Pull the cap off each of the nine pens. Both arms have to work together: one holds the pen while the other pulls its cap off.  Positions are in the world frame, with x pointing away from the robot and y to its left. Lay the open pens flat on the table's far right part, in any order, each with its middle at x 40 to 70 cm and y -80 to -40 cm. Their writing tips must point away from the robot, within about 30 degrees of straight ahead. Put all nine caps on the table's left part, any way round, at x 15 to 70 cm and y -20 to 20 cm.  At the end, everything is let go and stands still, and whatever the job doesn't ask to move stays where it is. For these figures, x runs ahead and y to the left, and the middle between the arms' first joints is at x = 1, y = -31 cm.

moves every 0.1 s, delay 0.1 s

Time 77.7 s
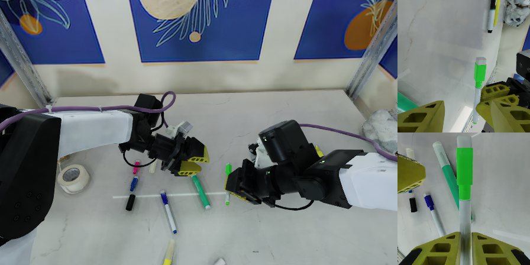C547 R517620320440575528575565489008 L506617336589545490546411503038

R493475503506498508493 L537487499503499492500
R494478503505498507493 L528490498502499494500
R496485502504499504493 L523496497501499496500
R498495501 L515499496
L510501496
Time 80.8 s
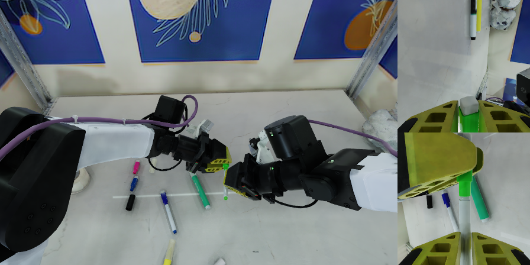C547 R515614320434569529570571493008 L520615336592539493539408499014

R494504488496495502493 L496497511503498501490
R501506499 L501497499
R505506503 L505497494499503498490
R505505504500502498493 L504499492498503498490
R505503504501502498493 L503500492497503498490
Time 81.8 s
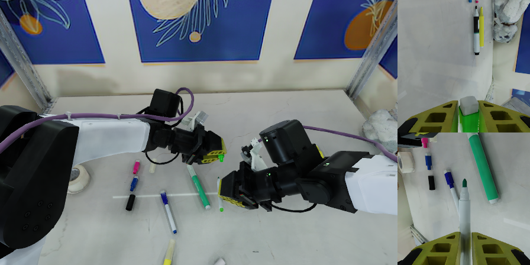C547 R511615314429568518568573494008 L517614343591543502543410495015

R501500503 L500502498
R501500503 L500503499
R500499502 L500502499
L500502499
L500502500
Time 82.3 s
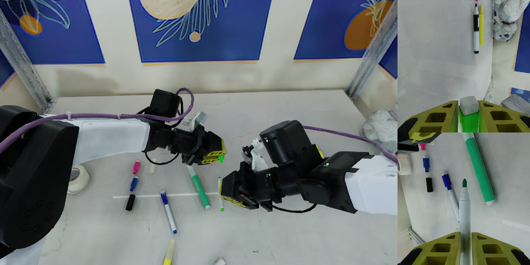C547 R512615314430569519569572494008 L517614343591542501542410496015

L500502500
L500502500
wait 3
R514499503500500496493 L484502499500500505490
R529499505501500491493 L467502498500500511490
R544501520501500485493 L447504489500500521490
R549498534502499480493 L431501484502499529490
R546495551504497478493 L424497472504499536490
R544503555502496476493 L425493462506501539490
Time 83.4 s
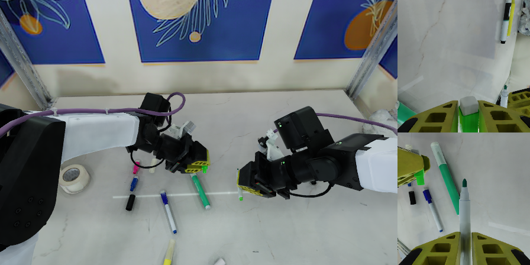C547 R525616324440577522578562492008 L504621338581559497559419500014

R545511552499496474493 L427497452505503541490
R546513549497496473493 L424507448502502544490
R546510550497496473493 L422513447500501545490
R546508551498497473493 L420514448500501546490
R547508550497497473493 L423514452501500544490
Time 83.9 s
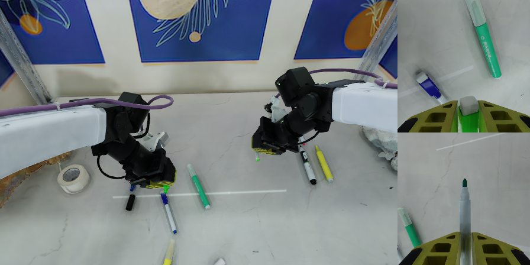C547 R540618352464590525592538495008 L480621323546589498588454494014

R549510548496498472493 L426515457502500542490
R545515542496498474493 L442522467503500535490
R543521535495499475493 L456528477503501528490
R532529517494499480493 L471525490504500519490
R522535505494499484493 L482519501506500513490
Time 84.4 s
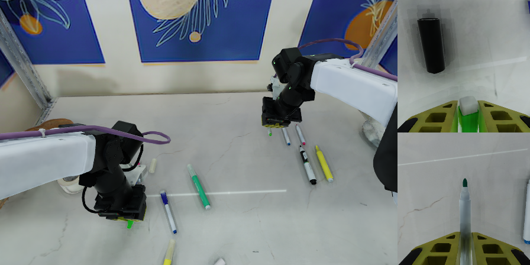C547 R554623377490595529599512496008 L461631306509599493599491493014

R513531495494499489493 L488512507506499508490
R507525495496499493493 L491510506505499506490
R504518495498499495493 L491507502503498506490
R502515496498499497493 L491505500503498506490
R501510498 L491503499502498505490
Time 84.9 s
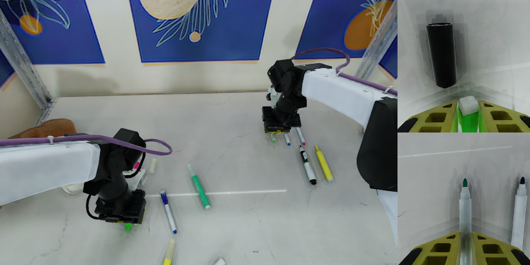C547 R559633377499597524600501497008 L460635308504600497600495492014

R500505501 L491503498502498505490
R500505500 L491502498501498505490
R500505500 L491502498501498505490
R500505500 L493501499501498504490
R500505500 L495500499501499503490
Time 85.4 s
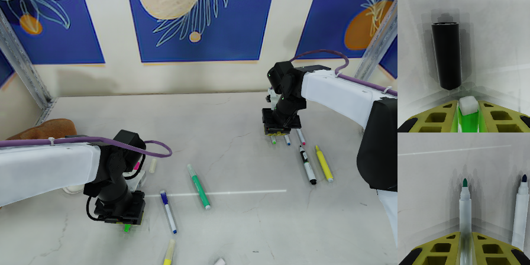C547 R559633377500597524600501498008 L459636308503600498600497492014

R500505500 L495500499501499503490
R500504499 L495500499
L495500499
L496500499
L498500499
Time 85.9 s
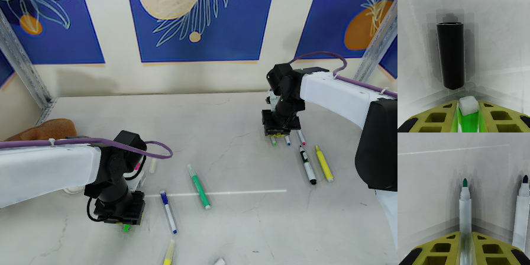C547 R559635377501597523600500497008 L458636308500600499600500492014

hold
hold
hold
hold
hold
R499498500
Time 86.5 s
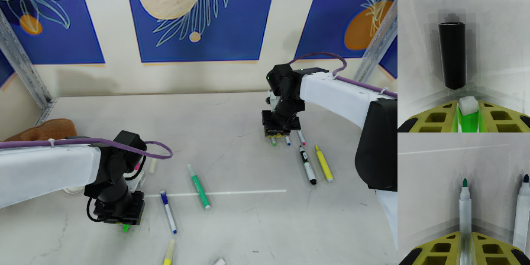C547 R559635376501597523600499497008 L458636308500600499600500492014

R500498501
R500498501
R500498501
R499498501501501500514 L499500499500500500514
R499498500501500500512 L499500499500500500511
R500498501501501500510 L499500499500500500509
L504501499
L504501498
L504500499
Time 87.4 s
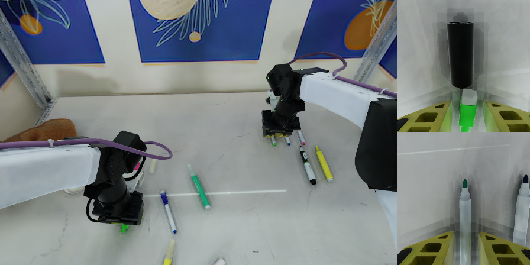C547 R559635377501597523600499497020 L457636308498600500600502492025

R500486500 L503489499
R500475500500500500500 L503477499
R491459493500497500500 L502459507498500492500
R481444486501495500500 L503442518499500486500
R462452468500492500500 L504440538501500475500
R445457453500489500500 L503449544501502468500
R435466445500487501500 L503463543498504463506
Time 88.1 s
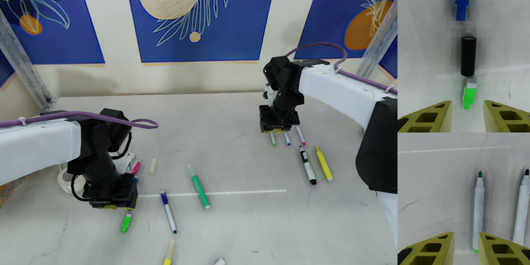C547 R554627373501597523600499502020 L455623314510599499599490497025

R433477446501488501500 L507475541496506460506
R437485452502489501506 L511481539495507460506
R440487456503491502506 L513478538497507460500
R440485459504492502505 L514474535500507463500
R438482459505492503500 L513474530501506466500
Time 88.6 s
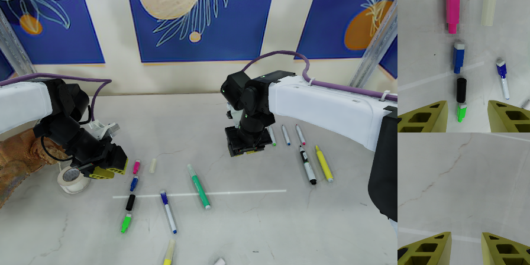C547 R530625351499598519598497521025 L451618330545589495589454500033

R440481460505492504500 L512476521500505471500
R444482461504492503500 L511478516500504476500
R454488468504494503500 L510482509500503482500
R462493474503496503500 L509484504501502487500
R477500486503498503500 L508486502501501490500
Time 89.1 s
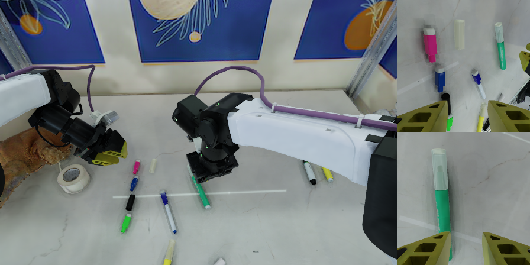C547 R505624331494598520593498537026 L453614339568573492573431497033

R489508494502499502500 L506488504501501492500
R498507500 L505490505502500493500
R498501502 L504490506502500494500
R497496503 L503493505502500495500
R498496502 L502495504501500497500
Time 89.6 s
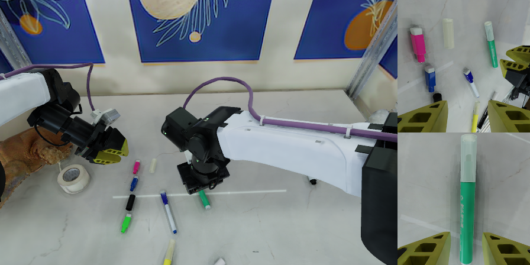C547 R501627328492597521592499539026 L454612339572569492569428496033

R499496502 L501498501
R500496502
R500496501
R500497501
R500496501
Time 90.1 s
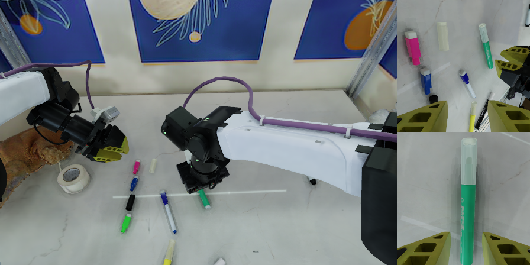C547 R500627328492597522592499539026 L454611340574567493567426496033

R499496501
R499497500
R499497500
R500497501
R500497501
R500497500
R499506501501501500500
R500515503
R500520503
R502526500
R502525498
R502523498
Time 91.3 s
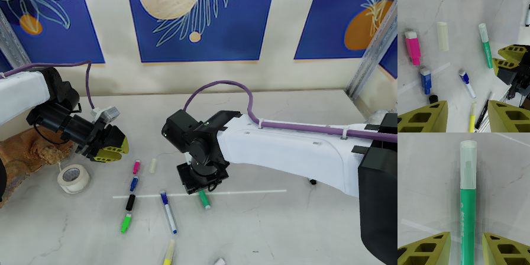C547 R500630329491597523593499538026 L454611340574567493567426496033

R501518499
R501516499
R502516498
R503516498
R503515497
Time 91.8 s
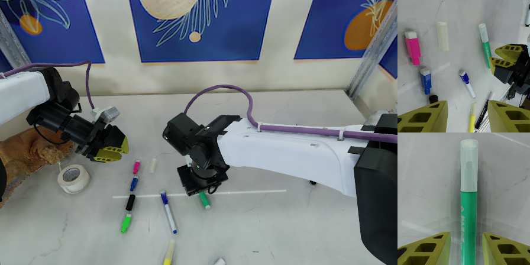C547 R500631329490597524593500538026 L454611340574567493567426496033

R502513498
R502511498
R502508498
R501504499
hold
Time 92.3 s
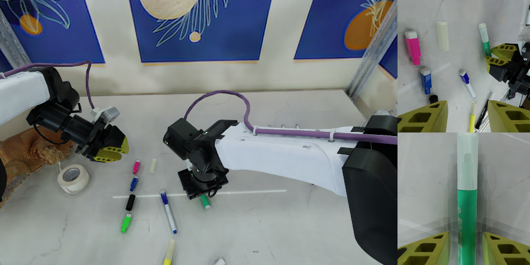C547 R501635328492597523593499538026 L454611340574567493567426496033

hold
hold
R500499500500501500473
R500499500500501500473
R500498500500500500487
R500498500500500500487
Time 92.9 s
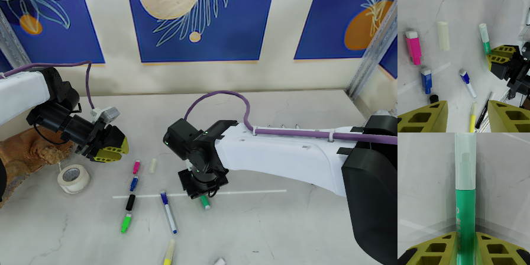C547 R501635328492597523593499537014 L454611340573567492567426496033

R500487500500500500487
R500476500
R504463498499504508490
R508450496498508515490
R514447491497512525490
R516444489497516533490
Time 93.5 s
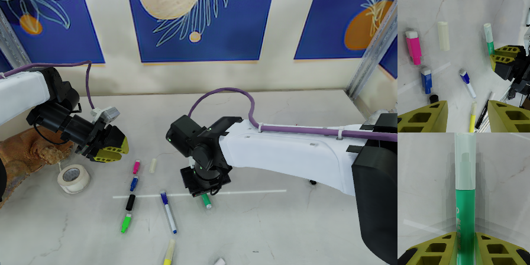C547 R502633328491597522594501535014 L454611340573567492567426496033

R511450489498517539490 L512499500500500497500
R503457492499517543490 L525497500500500495500
R497463494500516543490 L546495500500500490505
R494463496501515543490 L565492498499500485505
R490460500503513540490 L582487496499500481505
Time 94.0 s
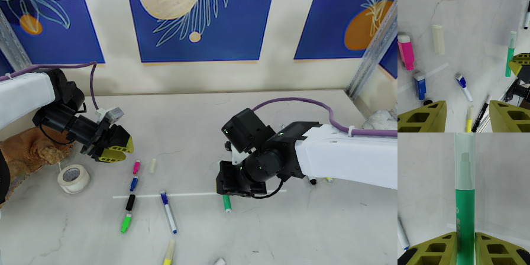C547 R516625322464591521593536505014 L460612340575566492566425498036

R488458502505511538490 L588480498501499478500
R486458504506507532490 L587474502503498477500
R487460504506505528490 L585468505505497477500
R486462505506501521490 L578470507507497480500
R487465505507499516490 L572474505507497482500
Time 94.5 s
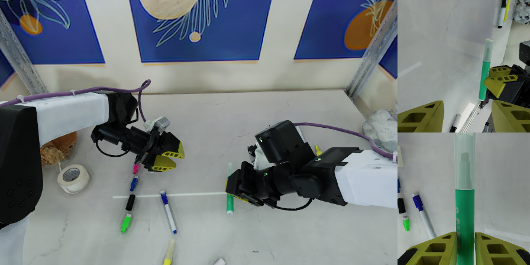C547 R518622320444578527579560488014 L492615337585550487551414504040

R487467504507498513490 L562481505507498486500
R489470503507497511490 L555484505508499488500
R490471501506497510490 L546484505508499490500
R491472501506496509490 L539490503507499492500
R492475501506497508490 L530495501506500494500
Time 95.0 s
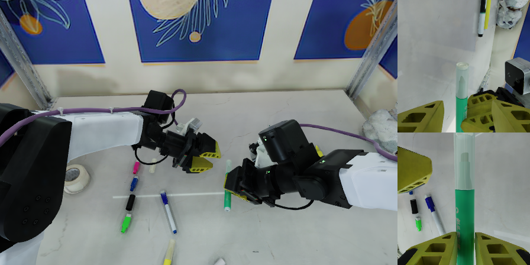C547 R516619321439574529574566488014 L513614338590542490543410504040

R495484501504498505490 L524498502506500496500
R498495500502499502490 L515500502505500497500
L510503502504500498500
R501503500 L507502501504500498500
L506502500504500498500
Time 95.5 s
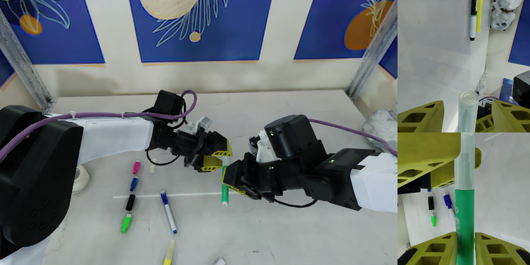C547 R514613321434568531570571493014 L519613338591540491540408504040

L506501500505501498500
L505502499505501499500
L505502498504501499500
L504502498503501499500
L502500499
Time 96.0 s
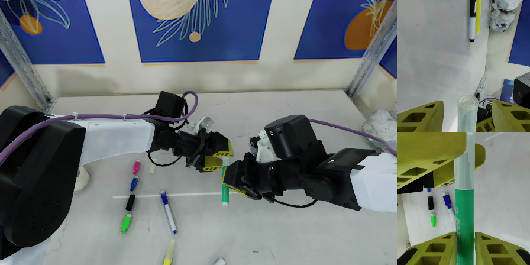C547 R515613321434568531570571493014 L520614338592539492539408502040

hold
hold
hold
hold
R500501500 L499500500500500500460
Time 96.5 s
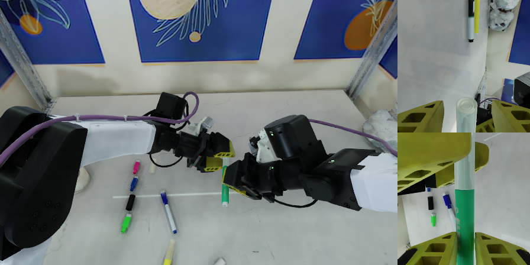C547 R515613321434568531570571493014 L521614338592538492539408500040

R500501500499499500490 L499500501500500500460
L499500501500500500483
R500501499 L499499501500500500487
R497503493497497501490 L497499507502498501487
R494504487495495501490 L495500512503496502487
R491506481493492502490 L493500518505495503490
R488508475491490503490 L492500522507493504490
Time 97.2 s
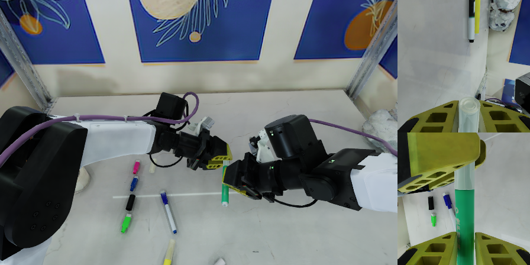C547 R515613321434568531570571493014 L521614338592539493539408500013

R489508477492490503490 L493500521507494504490
R490507478492491502490 L493499520507494504490
R490507478492491502490 L493498520506494503490
R490506478492492502490 L494498520506494503490
R490506478492492503490 L494498520506494503490
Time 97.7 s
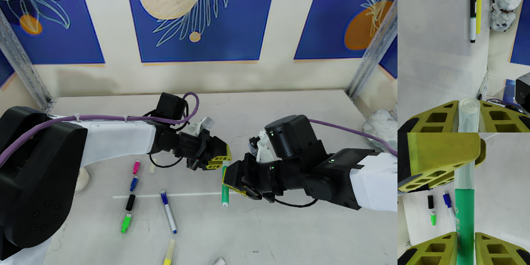C547 R515614321433568530570571494014 L520614338592539493539408499013

R490506478492492503490 L494498520506494503490
R491506479492492503490 L494497519506495503490
R491505480493493502490 L495496518506495502490
R496503490497497501490 L499495507503499499490
R504502503 L505499493499503498490
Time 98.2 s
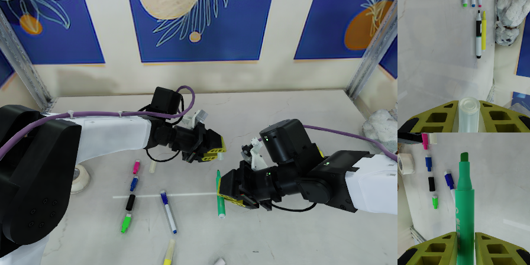C547 R511615314429568517568573494014 L517614346590544504544410497013

R507502509502504498490 L507499488498505498490
R506502508502504498490 L507499488497504498490
R505502507502503498490 L506499489497504498490
R505502507502503498490 L505499489497504498490
R505502507502503498490 L503500492497503498490
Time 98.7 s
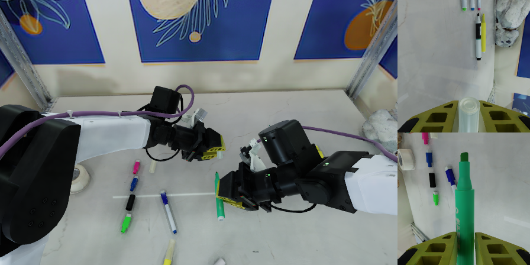C547 R511615313428568516568573494014 L517614346590544504544410495013

R504502506502503498490 L501501495
R502501504 L500502497
R501501502 L499503498
L499503499
L499503499
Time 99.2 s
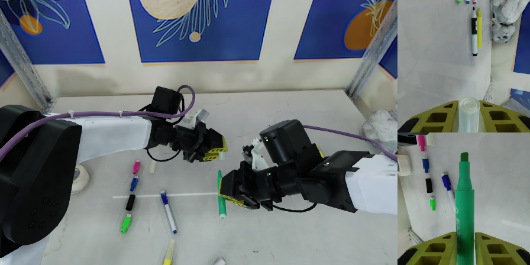C547 R512615314430569519569572493014 L518613345591542501542409495013

R499498500 L499503499
R498498501 L499502499
R498498501 L499502499
R498498501 L499502499
R498498501 L499502499
R498498500 L499502499
R499498500 L499502499
hold
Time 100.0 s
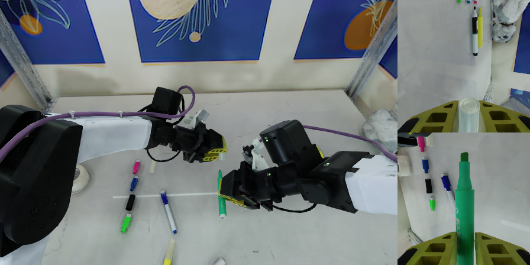C547 R512615315430569520569572494014 L518614344591542501542409496013

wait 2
R514499501500500497490 L483502499500500506490
R528500502500500492490 L467502498500500511490
R547502510500499484490 L449503484502500522490
R560503516500499478490 L437499475505500529490
R565499527502498473490 L434494460508501535490
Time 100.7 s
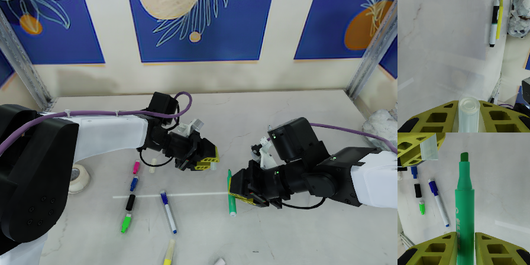C547 R520618318436574521574566492014 L510620340585553496553415502013

R566501532502496470490 L438491446508503538490
R567510532499495467490 L440497439507504541490
R569519528496496465490 L440504438506504543490
R571520525495496464490 L441509436505504544490
R571517525495496465490 L439509436505503544490
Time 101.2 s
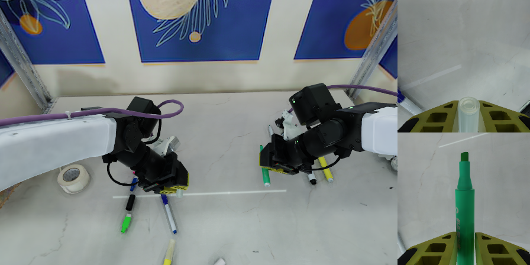C547 R543618336463589527592540495014 L490621318554584497584446498013

R565518523495497467490 L440510444506502542490
R559522520495497470490 L441512450506501540490
R543529509495497476490 L453519467506500533490
R529533502495497482490 L463526480505499526490
R517527499496498488490 L475522496506498517490
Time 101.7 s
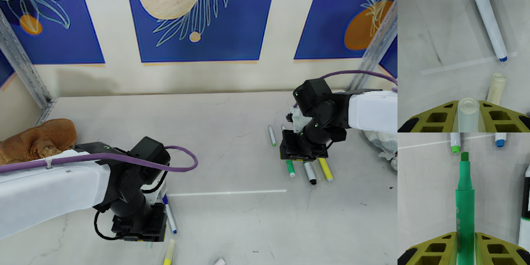C547 R562627347493596526600508496014 L474629294512599493599487491013

R511524499498499492490 L484519506507498511490
R508519496498499495490 L492512512508498507490
R507516495497499496490 L495508512507499505490
R505511495497499496490 L496502510506499503490
R505508496497500497490 L496500509506499503490
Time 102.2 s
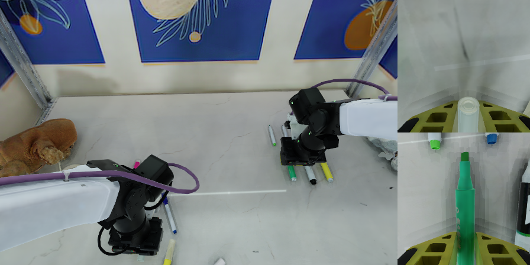C547 R565633348498596527600503497014 L470636292502600494600498492013

R505508494496500497490 L496500508505499503490
R505508494496500497490 L496500509505499503490
R505508493496500497490 L495500508505500503490
R505506494496500497490 L495500508505500503490
R504504494497499498490 L495500508505500503490
